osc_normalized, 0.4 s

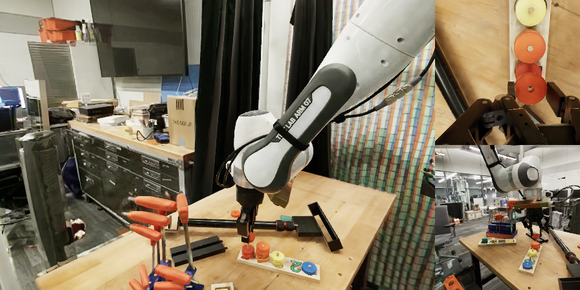R 491 -24 80, 6 -8 -100, -38 92 -9, 36. Camera 132 450 497, 68 -68 -26, -71 -71 -1

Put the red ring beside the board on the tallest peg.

[0.011, -0.001, -0.012, 0.000, 0.000, 0.000, 1.00]
